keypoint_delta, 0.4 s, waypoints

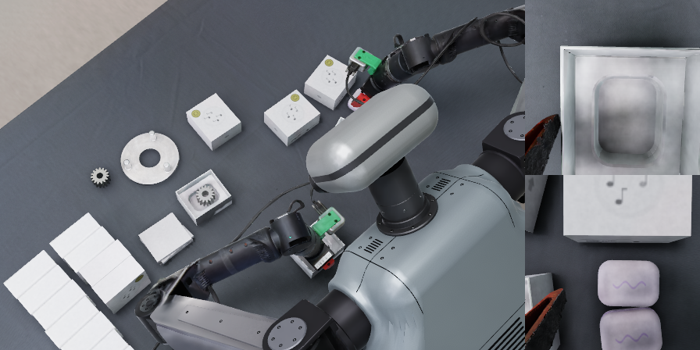R 245 1320 852, -34 91 24, 58 0 81, 91. L 112 1352 466, 27 94 22, 65 -1 -76, 91. Camera 1390, 0 90 43, 100 0 0

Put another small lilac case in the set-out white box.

R500500500497500496503500503 L500496501502501496496501503
